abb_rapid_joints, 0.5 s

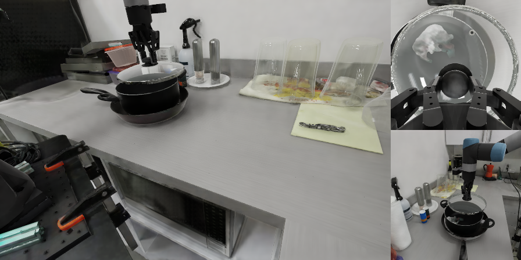R joints -192 -79 108 -119 -90 -1, 541 26 212, 1 0 -100, -18 -98 0, 42. Camera 0 -468 350, 72 44 -54, 47 -88 -9
MoveAbsJ [-191.5,-79.4,108.1,-119.3,-90.1,-1.4], vmax, fine, tool0;
g_MoveTo 42.3;

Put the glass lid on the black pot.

MoveAbsJ [-190.5,-78.0,108.6,-120.9,-90.0,-0.3], vmax, fine, tool0;
g_MoveTo 2.3;
